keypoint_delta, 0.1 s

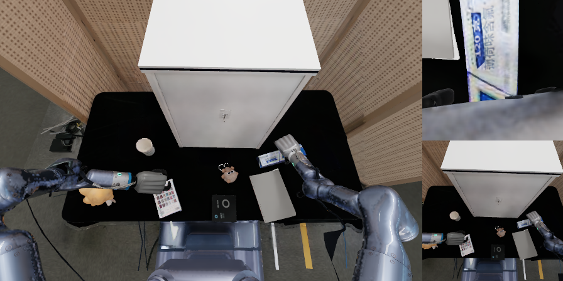R 346 841 274, 4 99 -16, -24 17 96, 88, tips -12 81 134, -18 154 143, -21 85 84, -35 80 71, -51 87 61. L -228 761 139, -20 90 38, 95 27 -14, 91, tips -18 83 133, -13 159 137, 6 84 83, 22 84 71, 39 90 64. Camera 891, 0 93 38, 100 0 0

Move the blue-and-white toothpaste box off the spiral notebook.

R500508500498500504500499496t500500500i500500500 L500500500504501499496499500i500500500
